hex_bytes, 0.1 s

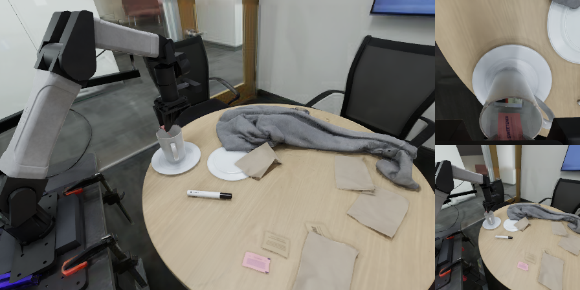R -215 385 605, -2 100 -2, 65 0 -76, 31. Camera 535, -5 62 78, 100 8 0

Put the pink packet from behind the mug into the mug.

7F080D84B7FD7DF8009BE
